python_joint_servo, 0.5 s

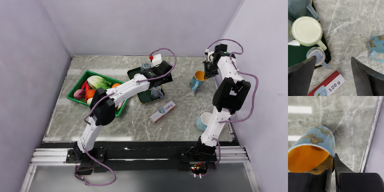R joints -14 122 109 -53 -4 -15, 470 -424 125, 42 -3 -91, 4 -100 4, 6. L joints -52 129 119 -35 -29 -51, 414 -119 175, 76 -19 -62, 5 -94 34, 77. Camera -124 9 863, 51 -2 -86, -1 -100 2
right.servo_j([-0.243, 2.136, 1.898, -0.919, -0.075, -0.270])
right.gripper.move(0.006)
left.servo_j([-0.911, 2.253, 2.083, -0.615, -0.503, -0.885])
left.gripper.move(0.077)

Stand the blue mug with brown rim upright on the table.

right.servo_j([-0.268, 2.143, 1.841, -0.918, -0.095, -0.238])
right.gripper.move(0.000)
left.servo_j([-0.943, 2.383, 2.222, -0.818, -0.662, -0.704])
left.gripper.move(0.076)
